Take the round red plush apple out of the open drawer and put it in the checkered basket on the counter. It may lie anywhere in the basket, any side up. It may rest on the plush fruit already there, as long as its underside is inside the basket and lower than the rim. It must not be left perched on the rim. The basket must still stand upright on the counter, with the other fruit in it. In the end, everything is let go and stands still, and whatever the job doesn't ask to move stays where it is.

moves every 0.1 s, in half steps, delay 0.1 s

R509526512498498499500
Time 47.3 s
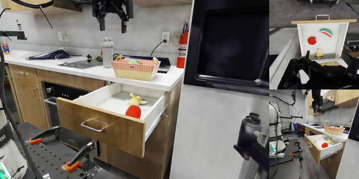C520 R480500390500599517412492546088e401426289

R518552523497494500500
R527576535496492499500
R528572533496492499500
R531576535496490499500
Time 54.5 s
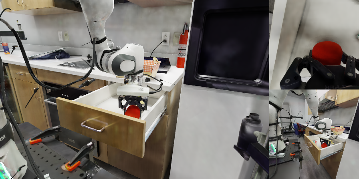C520 R499597415499600500400499509068e447443364

R503506502500498500460
R502506501500500500460
R502506501500500500460
R502504501
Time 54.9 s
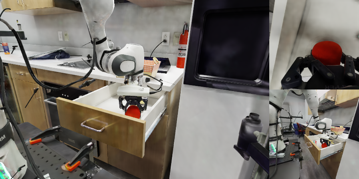C520 R499598415500600500400500509068e447443364

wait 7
R500476500
R500448500
R500408500
R498370496
R493336492
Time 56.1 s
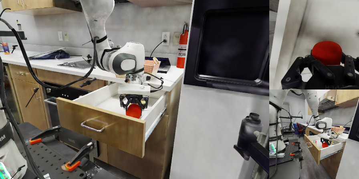C520 R501592417500600502400500509068e445440361

R489316492499498502490
R481356486
R477358488499498502490
R475360487499496502490
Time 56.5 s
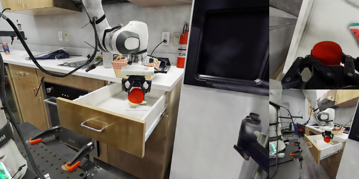C520 R503571420500600505400500506068e439432352

R480350497502494501490
R482336507504492501490
R488332523507490500490
R491336536509488502490
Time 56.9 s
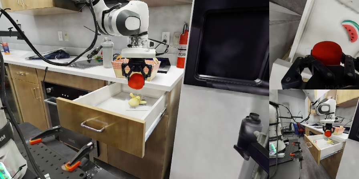C520 R503551424500600509400500503068e434427343

R494352555509486502490
R495366574509486504490
R497396582509486504490
R497422585506488505490
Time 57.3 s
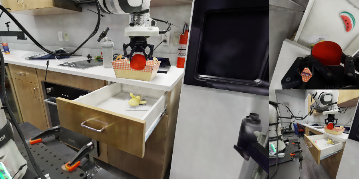C520 R504531435500599517400501496068e432425340

R500442584505488504490
R498466560501492506490
R501474563501492506490
R503476570502492504490
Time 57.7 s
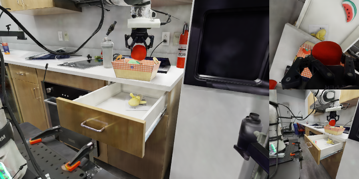C520 R505525446499598521400501492068e433427344

R505474584502492504490
R501476566502494504490
R503482570502494504490
R504484575502492504490
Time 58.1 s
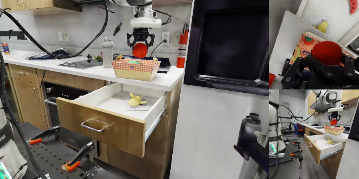C520 R507523457498597524401501489068e436430350

R505484581502492504490
R503486567499494504490
R502488561498494503490
R502490551
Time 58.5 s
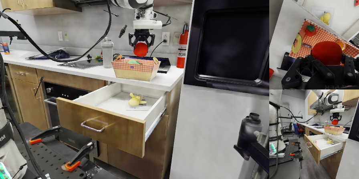C520 R509523468497596527401501486068e440435357

R500488547499496502490
R500488540
R498486533
R495484526
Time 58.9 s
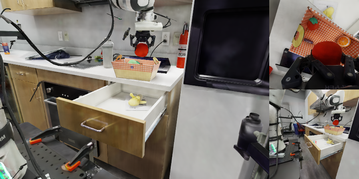C520 R510524475497596528401502485068e442439361

R495482521498498503490
R493482520
R493482517
R493484517
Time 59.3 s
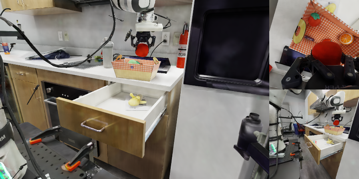C520 R511525479497596528401502484068e443441364

R492482511
R491482506
R490482500
R488480496
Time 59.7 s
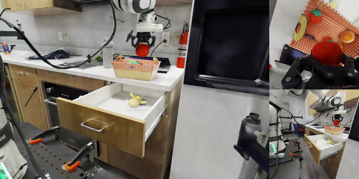C520 R511525481497596528401502483068e444443365

R488480493
R489480494
R492486494
R494492495
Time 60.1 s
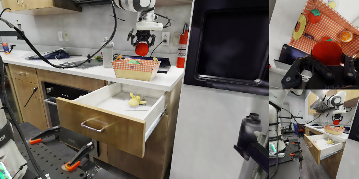C520 R510523481495596527401500483068e444443366

R496496495
R498498493
R500498493
R503500492
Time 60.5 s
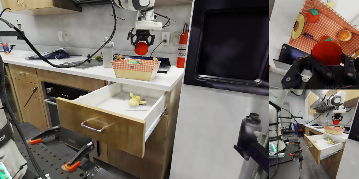C520 R509522481495596527401500484068e444443366

R500500493
R500502493
R499502494
R498502496
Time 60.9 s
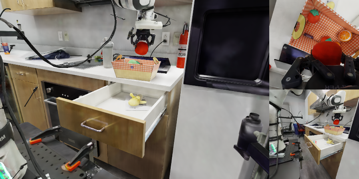C520 R510522480495596527401500484068e444443365

R498502496
hold
hold
hold
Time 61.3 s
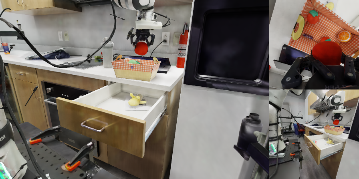C520 R509522480495596526401500484068e443442365

hold
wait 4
R497528490495500496490
R493556480489502494490
R487576473485502494490
